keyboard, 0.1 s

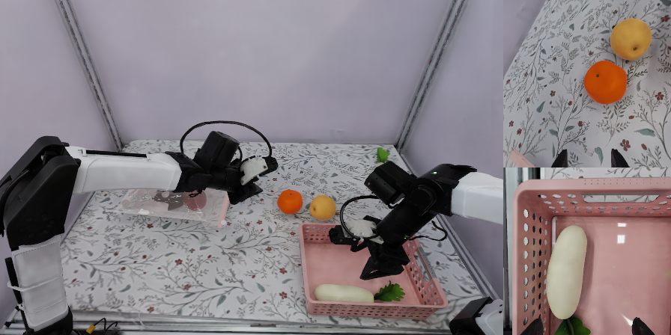R 234 550 328, -39 92 -6, 0 7 100, 66. L 8 520 541, 63 63 45, 29 35 -89, 32. Camera 668, -1 64 76, 100 1 0

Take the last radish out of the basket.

R> f1 s2 q1 L> x1
